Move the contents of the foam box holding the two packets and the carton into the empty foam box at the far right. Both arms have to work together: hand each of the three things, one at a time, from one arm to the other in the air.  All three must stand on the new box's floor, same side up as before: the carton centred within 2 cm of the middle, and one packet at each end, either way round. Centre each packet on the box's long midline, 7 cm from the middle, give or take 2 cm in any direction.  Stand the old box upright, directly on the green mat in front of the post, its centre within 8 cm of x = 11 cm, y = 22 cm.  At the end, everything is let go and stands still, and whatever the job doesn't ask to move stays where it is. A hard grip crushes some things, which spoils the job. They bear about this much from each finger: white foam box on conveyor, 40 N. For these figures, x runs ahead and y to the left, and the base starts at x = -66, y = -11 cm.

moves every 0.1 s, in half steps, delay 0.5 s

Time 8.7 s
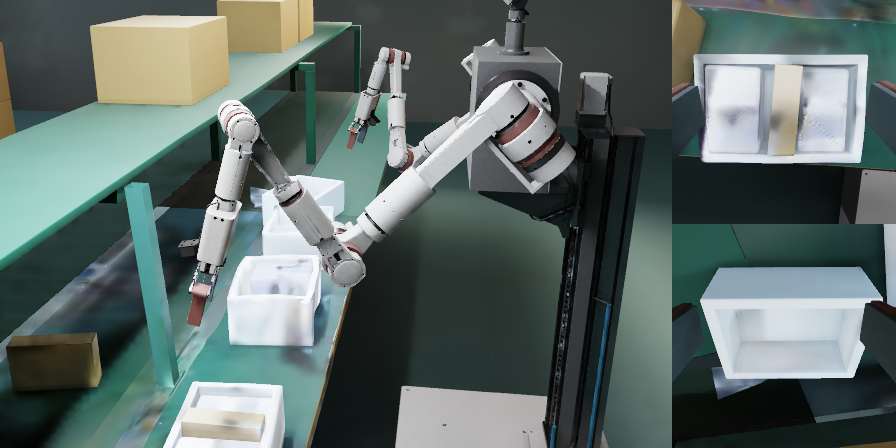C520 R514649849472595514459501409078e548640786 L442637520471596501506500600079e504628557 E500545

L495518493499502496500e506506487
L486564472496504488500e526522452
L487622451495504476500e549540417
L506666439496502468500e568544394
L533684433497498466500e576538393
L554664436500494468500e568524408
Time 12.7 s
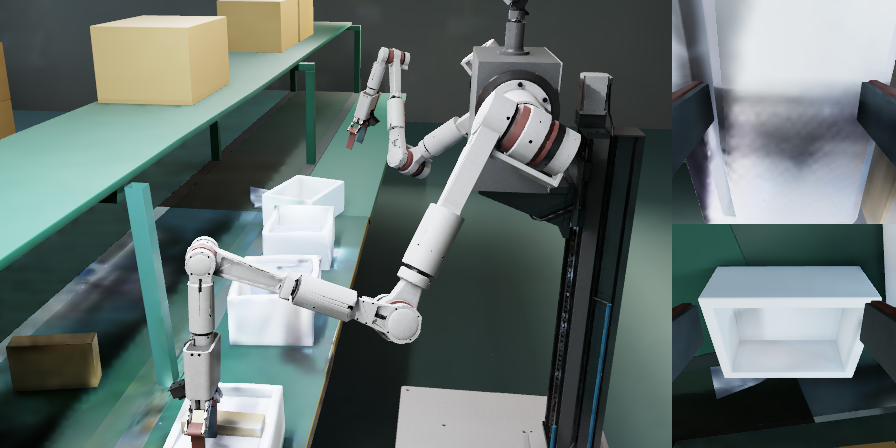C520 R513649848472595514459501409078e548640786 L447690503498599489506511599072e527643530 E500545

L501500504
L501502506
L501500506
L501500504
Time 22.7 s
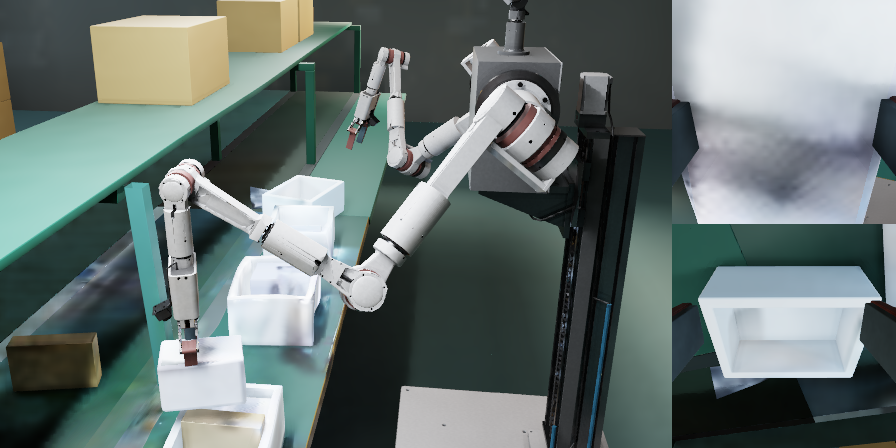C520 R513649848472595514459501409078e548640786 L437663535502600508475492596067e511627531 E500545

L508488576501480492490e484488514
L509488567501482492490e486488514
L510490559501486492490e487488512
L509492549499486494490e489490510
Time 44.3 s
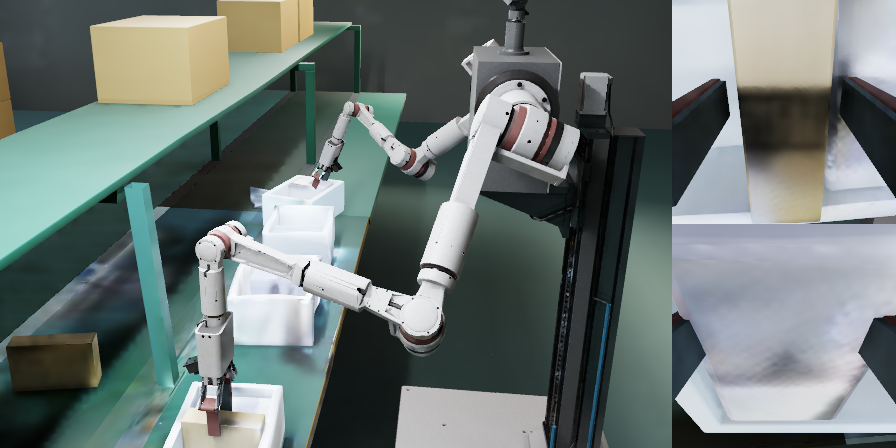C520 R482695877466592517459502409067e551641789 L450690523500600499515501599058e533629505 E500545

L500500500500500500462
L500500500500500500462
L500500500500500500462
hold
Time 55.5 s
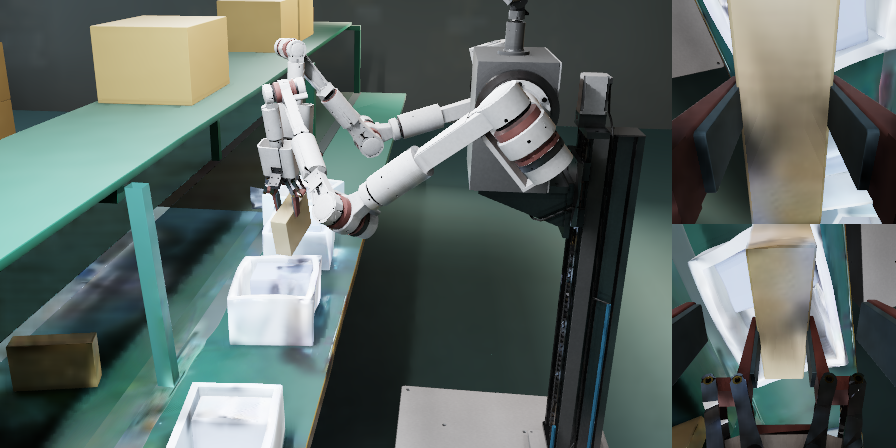C520 R473632693497600494594501466074e522616734 L470648684510595529406500534039e498616596 E500545

R500516498
R500514498
R500512498
R500510498
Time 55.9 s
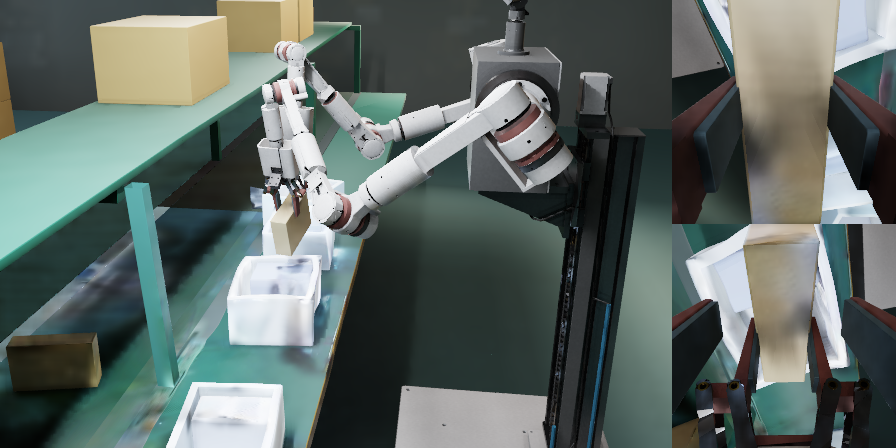C520 R473636692496600494594501466063e523617734 L470648684510595529406500534039e499616596 E500545

R500510500
R500510500
R500508498
R500508498
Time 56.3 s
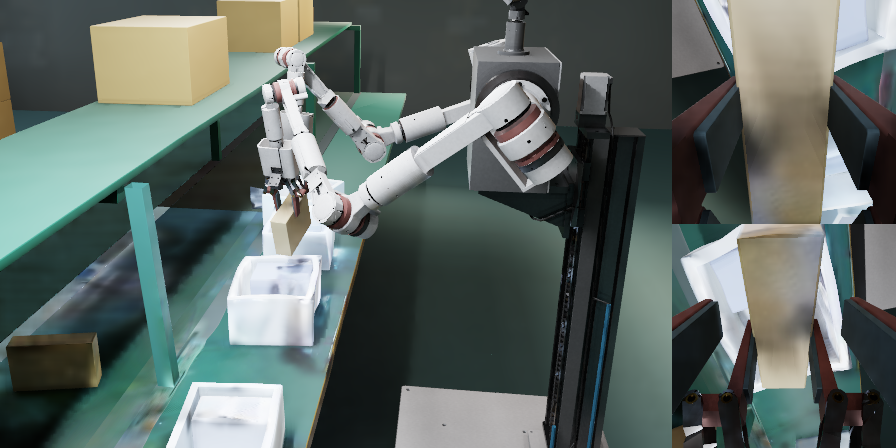C520 R473638691496600494594501466063e524619734 L470648684510595529406500534039e499616596 E500545

R500508500
R500506500
R500504500
R500504500
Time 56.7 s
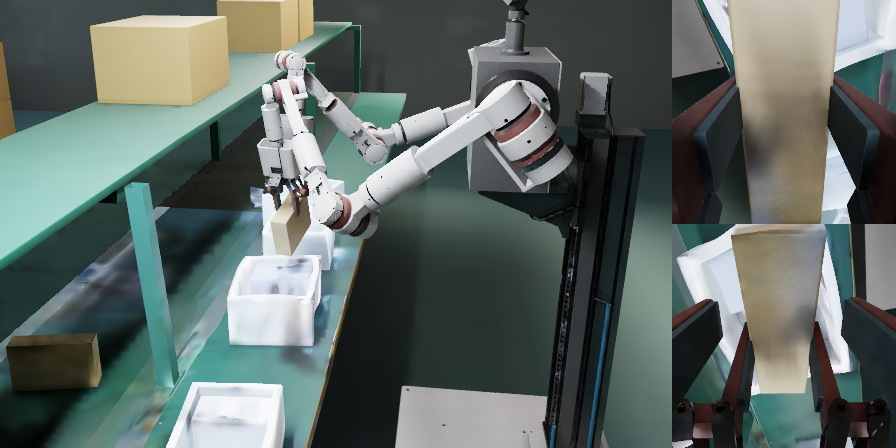C520 R473640691496600494594501466063e525620734 L470648684510595529406500534039e499616596 E500545

R498506498
R498506498
R500504500
R500504500
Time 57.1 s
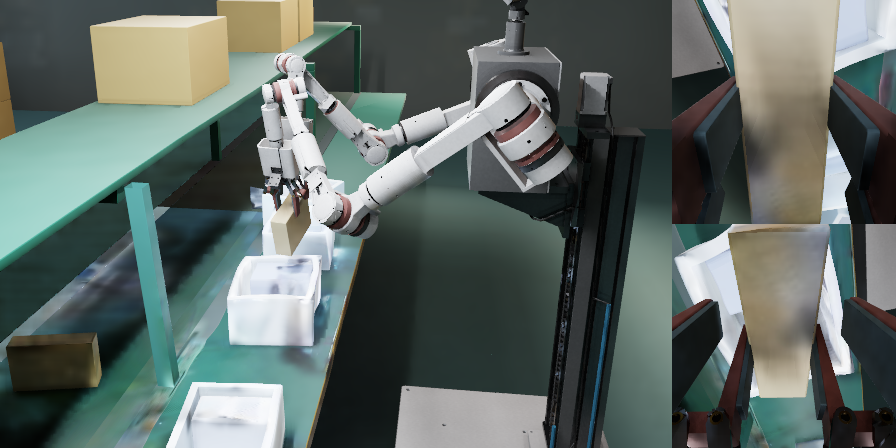C520 R473641691496600494594501466063e525621734 L470648684510595529406500534040e498616596 E500545

R500504500
R500504500
R500506500
R500506500
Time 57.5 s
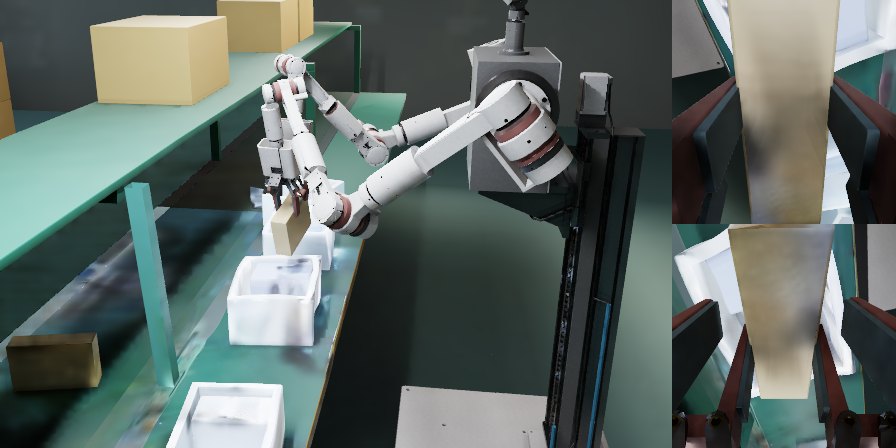C520 R472642691496600494594502466063e525621734 L470648684510595529406500534040e499616596 E500545

R500504500
R500502500500500500460
R500502500500500500460
R500500500500500500460
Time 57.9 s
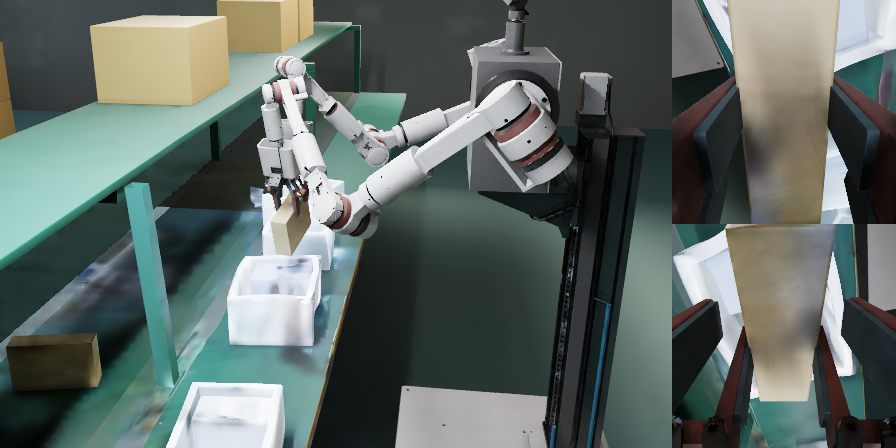C520 R472643691496600494594502466063e526622734 L470648684510595529406500534040e499616596 E500545

R500500500500500500461
R500500500500500500461
R500500500500500500461
hold
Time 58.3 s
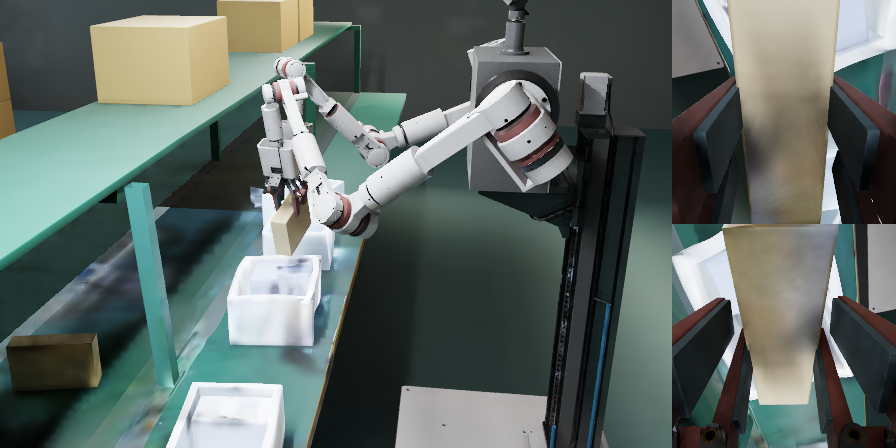C520 R472644691496600494594501466039e526622734 L470648684510595529406500534040e499616596 E500545

hold
hold
hold
L500502500500500500540
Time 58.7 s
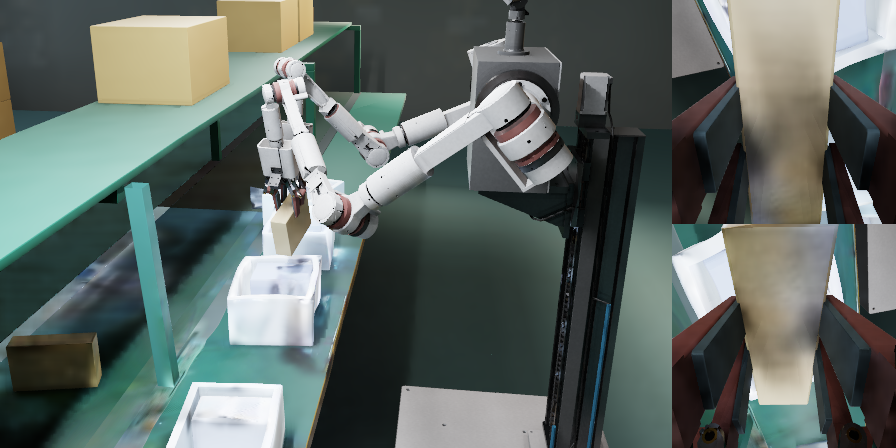C520 R472644691496600494594501466039e526622734 L470649684510595529406500534040e499616596 E500545

L500500500500500500540
L500500500500500500535
L500500500500500500517
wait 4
L497490494
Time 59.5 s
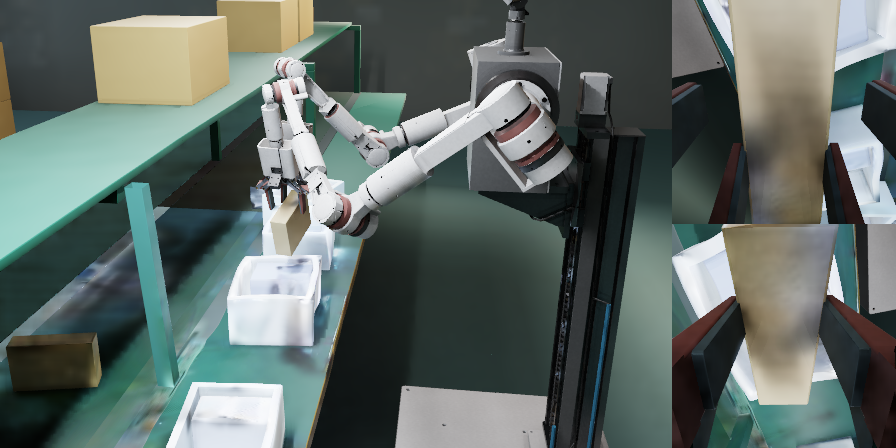C520 R472644691496600494594502466039e526622734 L470649684510595529406500534078e498616596 E500545

L497478490
L495474491
L494474489e481476480
L494474489e481472477
L494474487
L494476489
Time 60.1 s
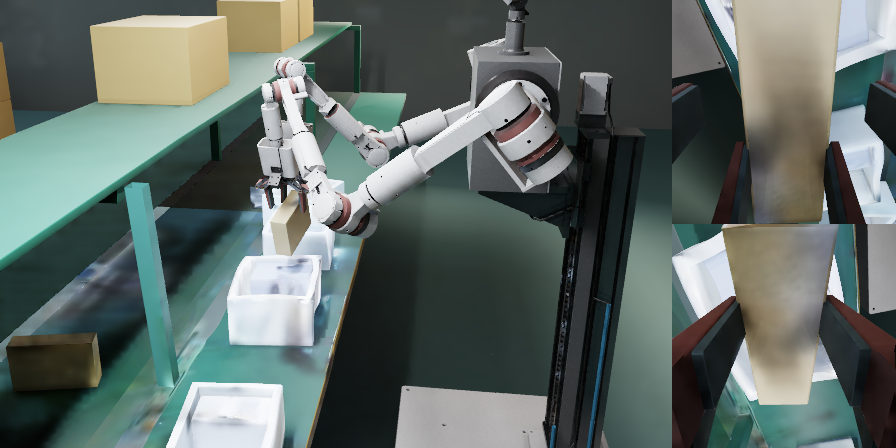C520 R472644691496600494594502466039e526622734 L470646683510595528406500534078e497614595 E500545

L497486492
L500496498
hold
hold
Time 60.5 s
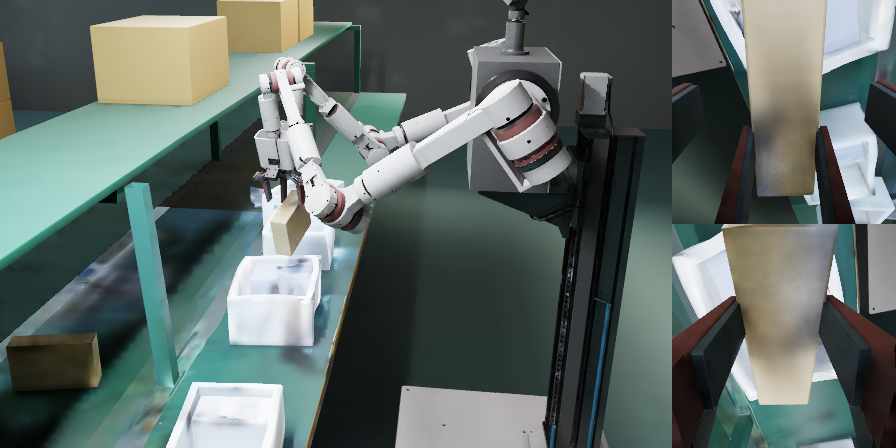C520 R472644691496600494594502466039e526622734 L469641681510595528406500534078e495611593 E500545

hold
R495500507498502500490e501500504
R476498528494512503490e500502512
R452494557491524505490e499506524
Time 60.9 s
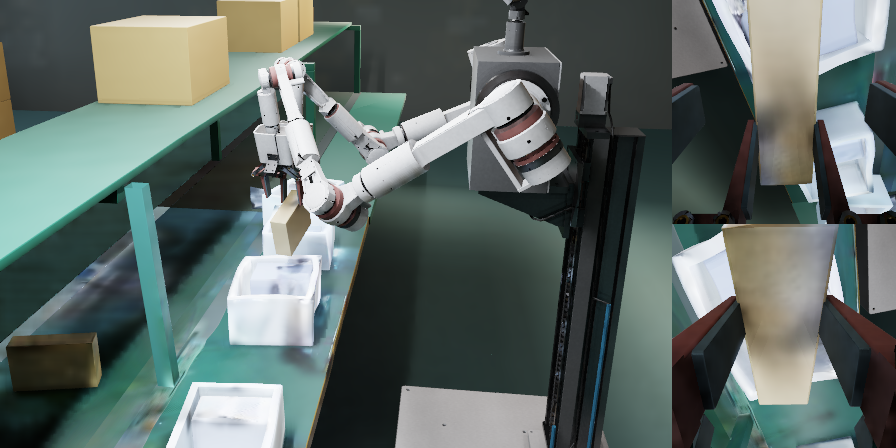C520 R472644691496600494594502466039e526622735 L469639680510595528406500534078e494610593 E500545

R432492592489534510490e499508538
R419492629486544512490e501510550
R416494665484554512490e502512560
R420496703486562512490e506512568
R435502737488568512490e508512574
R459510766490572512490e513512579
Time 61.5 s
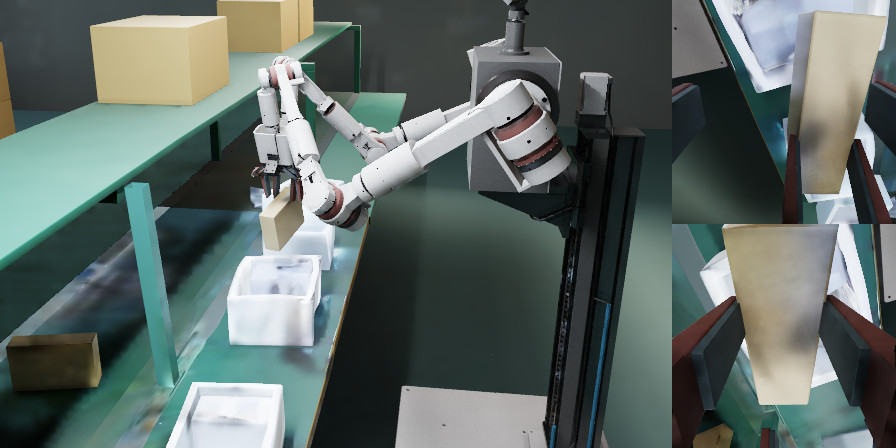C520 R462643703490599489587503451039e526624740 L469639680510595528406500534078e494610593 E500545

R490518784491572509490e517512580
R523524792493572507490e521510580
R555528787495572507490e525510579
R585532771497568505490e527510575
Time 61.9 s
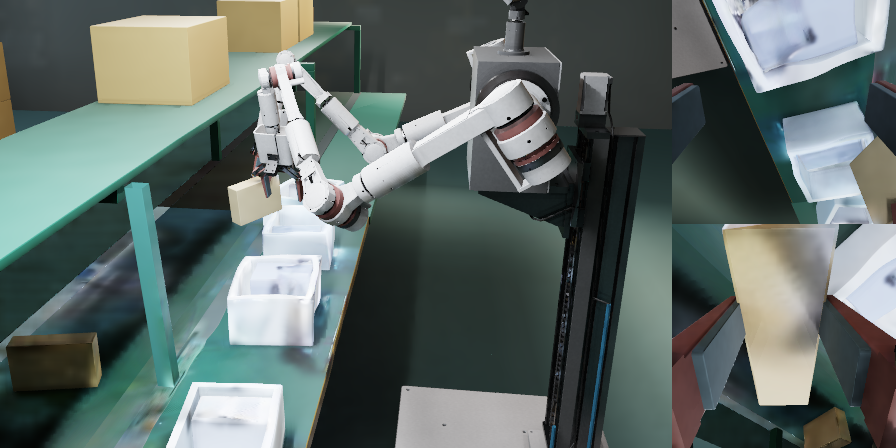C520 R445642745474596487556504418039e527626753 L469639680510595528406500534078e494610593 E500545

R602534740498560502490e526506567
R607532701500552500490e524504559
R601526659500542498490e521502550
R581520614498532498490e517500538
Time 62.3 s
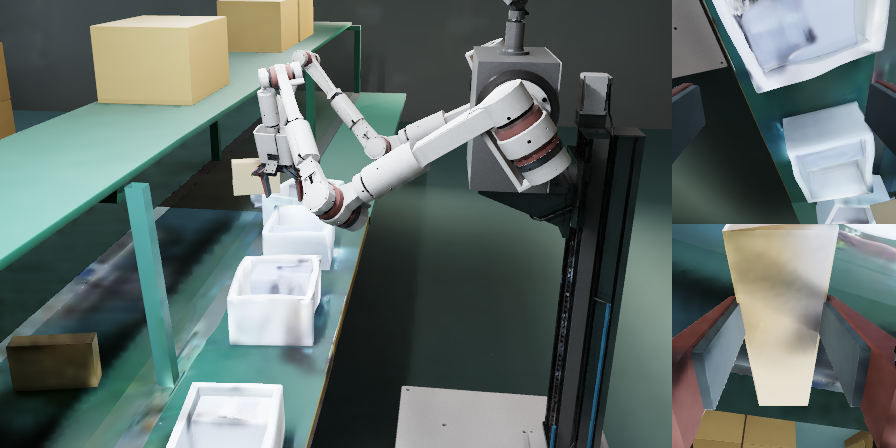C520 R448646808463593500505501400039e531628770 L469639680510595528406500534078e494610593 E500545

R547512562500518500490e511500521
R517504522e505502505
R503500504
hold
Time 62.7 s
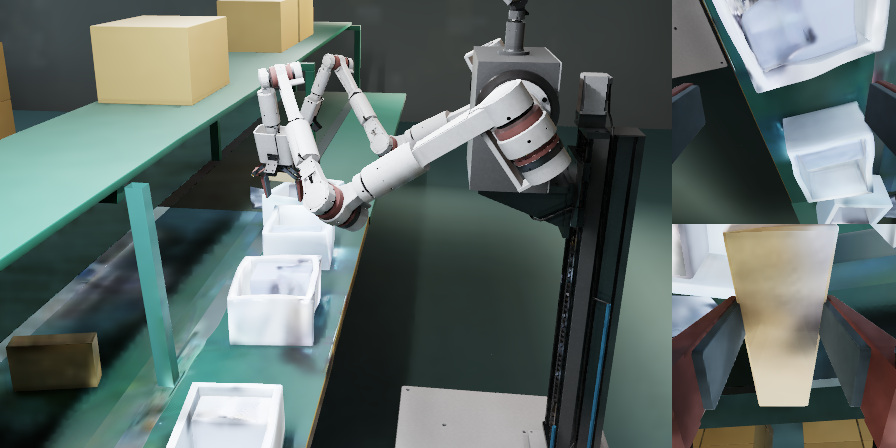C520 R470654852466593514465501406039e536629782 L469639680510595528406500534078e494610593 E500545

hold
hold
L497500496e499500496
L490508489500504502500e498502488
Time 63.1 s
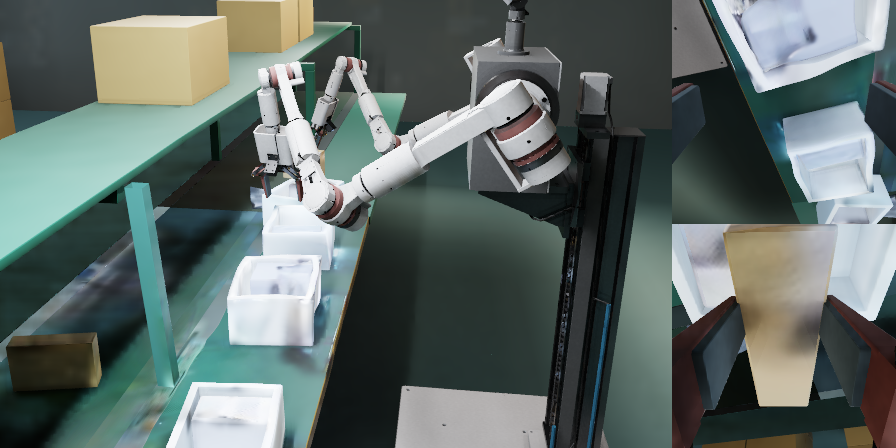C520 R477656861468593517457501410039e538630786 L469639680510595528406500534078e494610593 E500545

L482516476501508504500e497506476
L479524463501510504500e495510466
L471534452499512504500e495514454
L465540440499514506500e496514446
L462544429499516508500e497516434
L460550415499518508500e499516423
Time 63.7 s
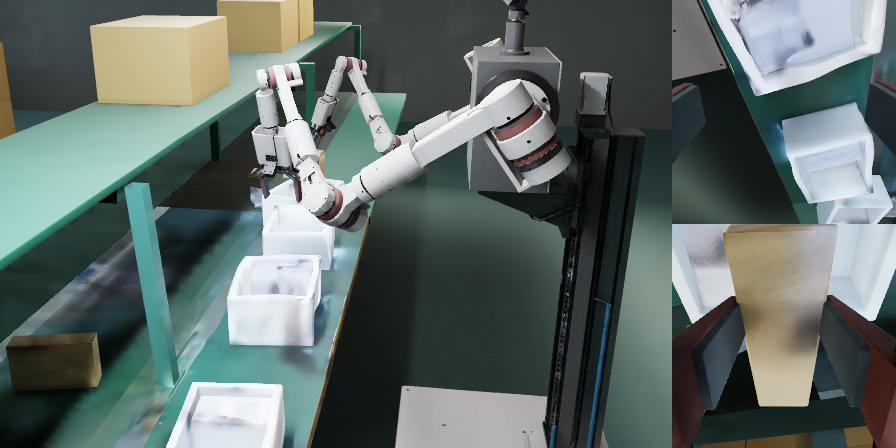C520 R477655861468593517457501410039e538630786 L467641678510595529407498537078e494610590 E500545

L458554405497522508500e500514417
L459556397497524508500e504512415
L462556388497524508500e509512408
L465556380495526509500e512508403
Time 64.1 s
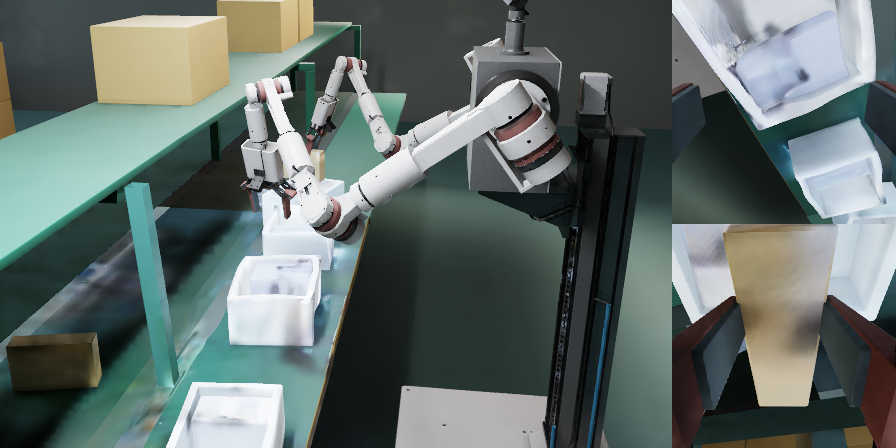C520 R477655861468593517457501410039e538630786 L460648666508596527412494547078e493613578 E500545

L467554369495528511500e518502398
L473552365493528511500e522500396
L478552360491528509500e526494397
L482546359493530509500e530490399
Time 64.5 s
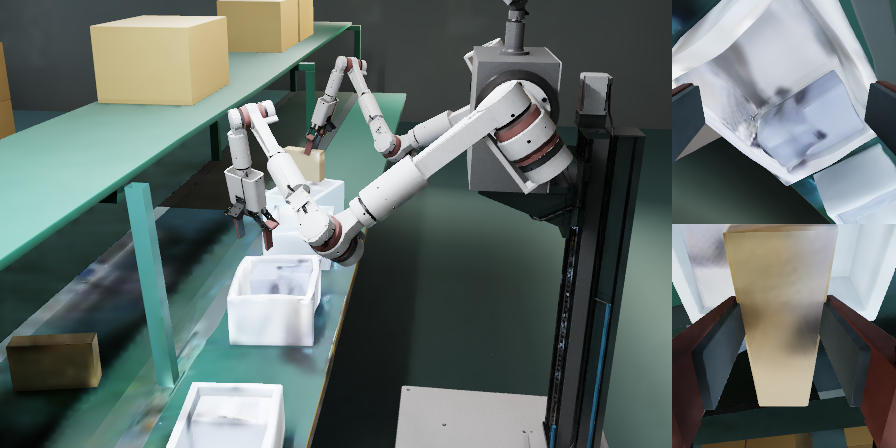C520 R477655861468593517457501410039e538630786 L451660644507597525423489563078e494616560 E500545

L488542360493530509500e535486402
L494536359491530507500e537480406
L498530359491530507500e538474410
L503526366491530507500e540472415
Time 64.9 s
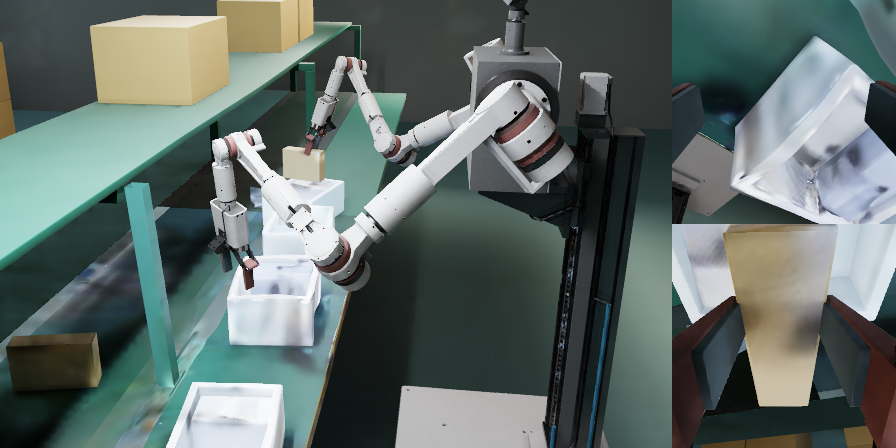C520 R477655861468593517457501410039e538630786 L445671617504598519441487580078e499616539 E500545

L507522368489528506500e539470422
L511516377490528503500e539468432
L512510385490526503500e539466436
L514506397490524503500e537466444
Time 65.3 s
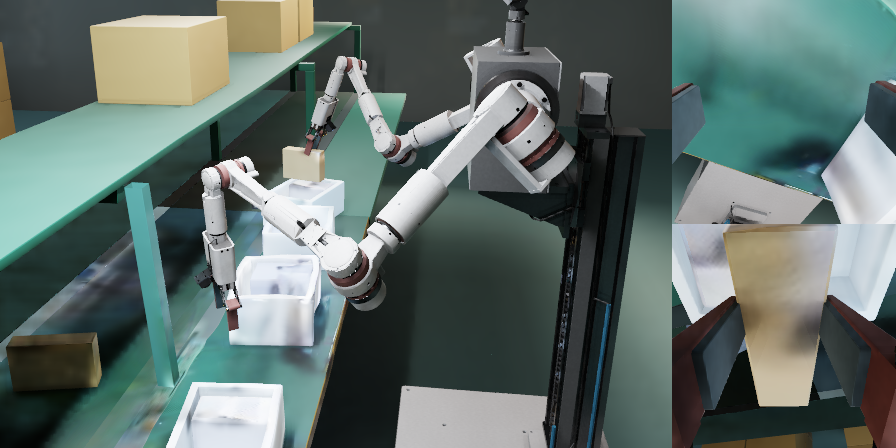C520 R477655861468593517457501410039e538630786 L443678587502599514464488593078e506612519 E500545

L515504405492522501500e533468451
L515502419494518501500e531470459
L512500432494516501500e525474466
L510500446494514501500e519480475
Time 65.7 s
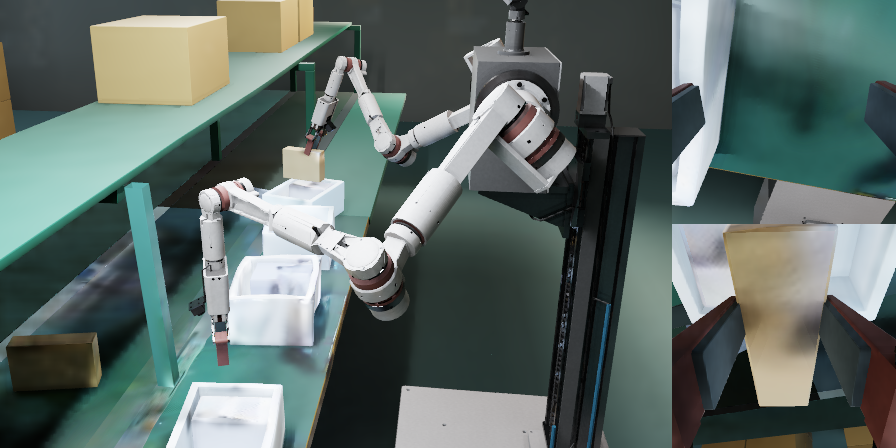C520 R477655861468593517457501410039e538630786 L445682561500600506486494599078e514605504 E500545

L509498460496510501500e516484482
L507500479e509490491
L501500494e502496498
hold
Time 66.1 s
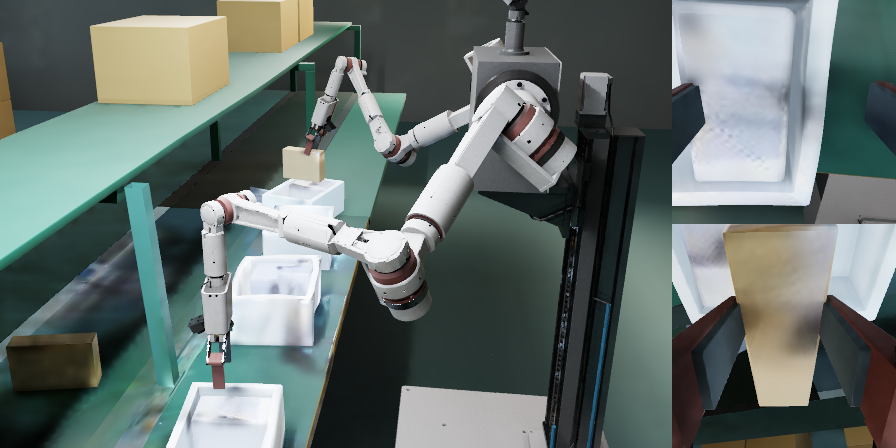C520 R477655861468593517457501410039e538630786 L449682543500600501503499600078e521599494 E500545

hold
hold
hold
R500512498 L499508496
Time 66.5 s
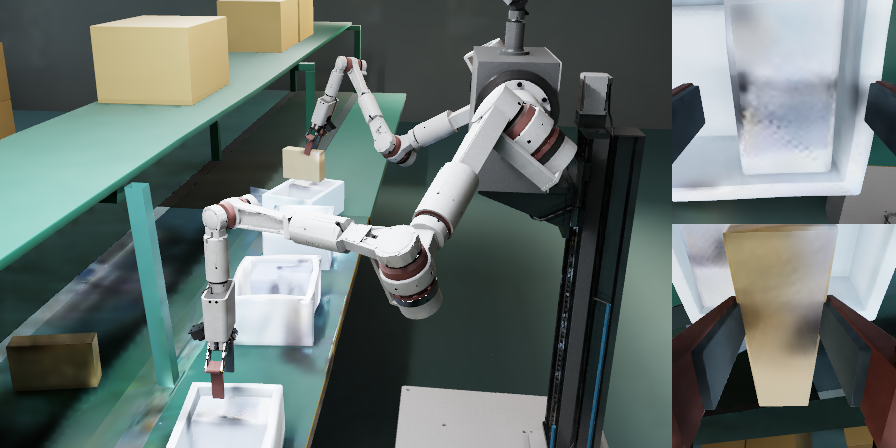C520 R477655861468593517457501410039e538630786 L450682539500600500506500600078e523597492 E500545

R499524496 L499514494
R499522496 L501512494500498500500
R499524496 L502514498
R502526500 L502518502500498500500
R502520500 L502514502
R502520498e515514504 L502512500
R500526498e517516504 L500514498500498500500
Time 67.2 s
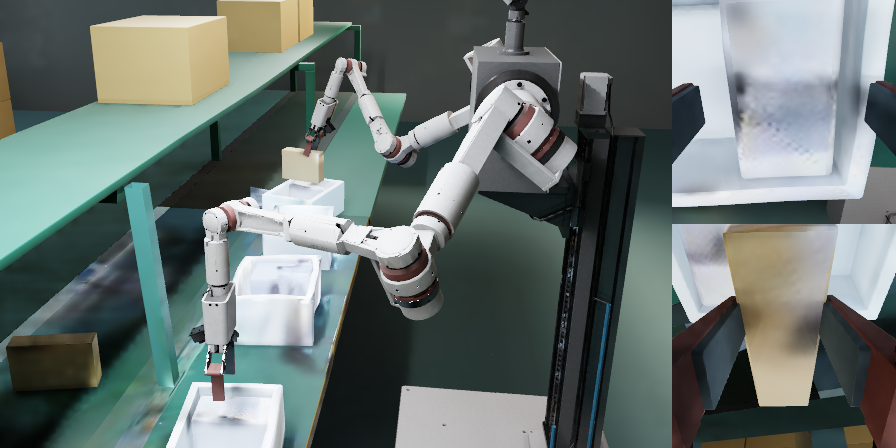C520 R477658861468593517457502410039e539631785 L450684539499600500507500600078e523597492 E500545

R502522500 L502512498
R502522500 L502512500500498500500
R500526500 L500516498
R502520498 L502512498
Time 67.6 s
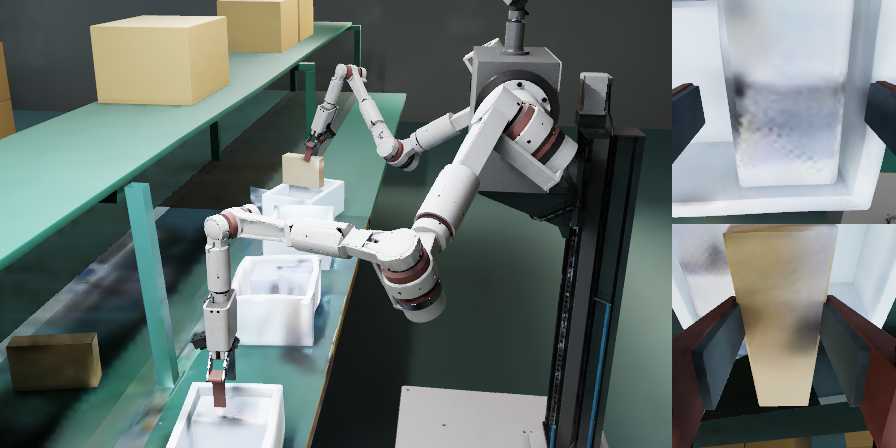C520 R476662860467593516458501409039e541634784 L450687539499600500506500600078e524598492 E500545

R502520498 L502512500
R500526500 L500514500
R500518500 L500512500
R502518500 L500510502
